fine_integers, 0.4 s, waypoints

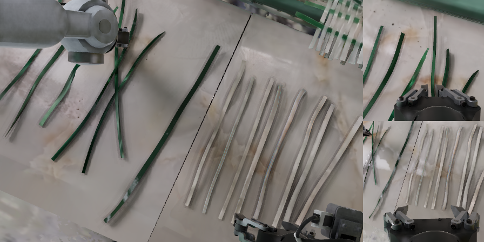R 282 -128 157, 29 34 -90, 23 -93 -28, 89. L 554 285 24, 37 13 -92, 32 -95 -1, 16. Camera 173 -28 956, 27 11 -96, 37 -93 0
28237,-12842,15703,-27707,-2551,-4666,8903,55449,28509,2402,-29707,-4852,-6010,1570

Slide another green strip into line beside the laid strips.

28224,-12835,15701,-27714,-2543,-4667,8927,55581,28388,948,-29720,-4885,-6059,1524
